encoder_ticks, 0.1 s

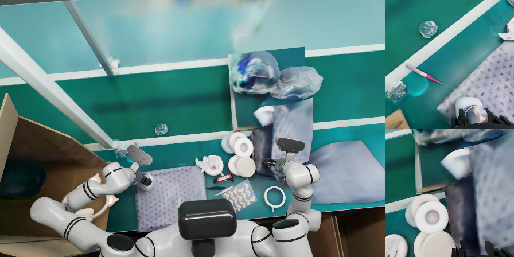R joints 14 107 -64 -130 -145 -126 202, 284 -322 151, 35 0 -94, -24 -97 -9, 41. L joints -33 -70 117 122 111 88 -204, 267 211 128, 13 -12 -98, -64 -77 0, 40. Camera 59 18 1272, 33 -2 -94, -9 -100 -1
2204,3260,1322,567,400,612,4342,41,1671,1256,3374,3430,3307,3045,-275,40

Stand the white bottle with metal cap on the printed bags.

2185,3238,1256,566,425,598,4447,40,1671,1256,3374,3430,3307,3045,-275,0
